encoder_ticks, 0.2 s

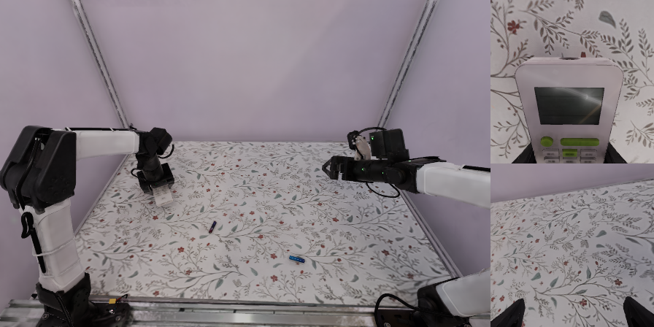R joints 15 79 47 -7 -9 15, 377 -270 164, 72 35 -60, 21 -93 -29, 91. L joints -14 112 80 -49 -8 -43, 388 320 58, 20 9 -98, 47 -88 2, 55. Camera -175 -5 653, 76 3 -65, 3 -100 -2
2215,2943,2587,1972,1945,2217,91,1884,3321,2953,1496,1962,1560,55

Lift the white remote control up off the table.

2215,2943,2587,1972,1945,2217,91,1822,3256,2893,1618,1897,1676,30
